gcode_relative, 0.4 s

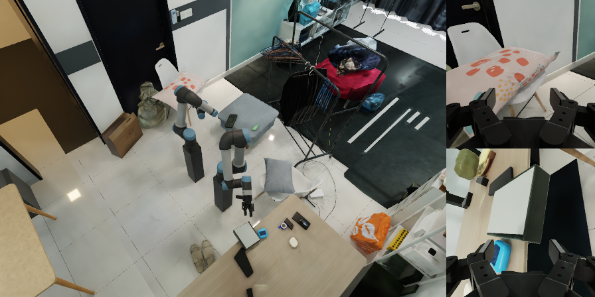R -160 -722 825, -53 -66 -53, -3 64 -77, 70. L 389 633 700, 46 85 -25, 85 -50 -17, 70. Camera -817 -1176 2728, 39 45 -80, 75 -66 0

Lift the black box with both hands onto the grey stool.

T1 G91 G1 X-9.5 Y-15.2 Z-5.4 A-7.6 B1.1 C-3.5 S70.3
T2 G91 G1 X0.0 Y0.0 Z0.0 A0.0 B0.0 C0.0 S70.3
